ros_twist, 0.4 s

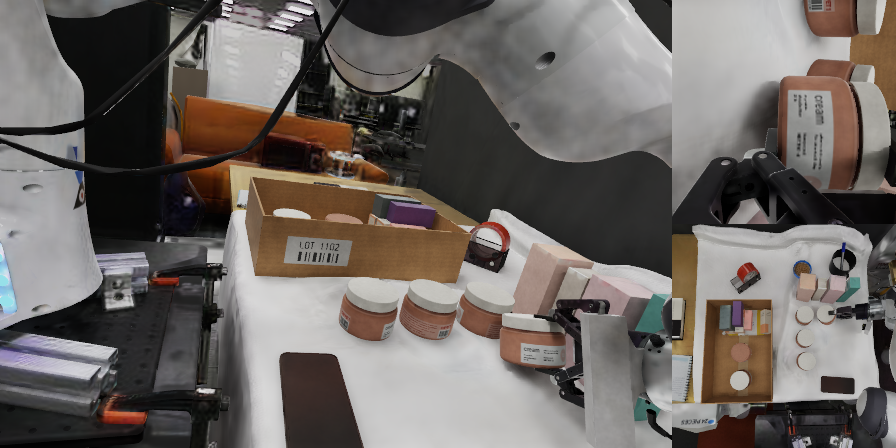R 671 -70 60, 0 90 -45, 0 45 90, 70. Camera 183 -450 347, 31 90 -31, 95 -27 19

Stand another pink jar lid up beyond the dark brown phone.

twist: {linear: {x: 0.001, y: 0.000, z: 0.002}, angular: {x: 0.00, y: 0.00, z: 0.00}}
gripper: {position: 0.030}
